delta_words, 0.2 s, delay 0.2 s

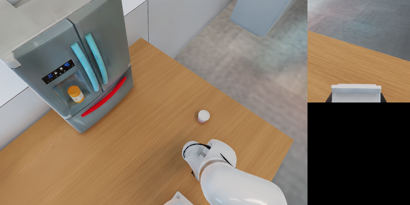R 351 894 96, 74 65 -21, -27 0 -96, 41. Camera 952, 1 90 44, 100 -1 0

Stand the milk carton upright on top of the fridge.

R up 5 tipaway 0 close 41
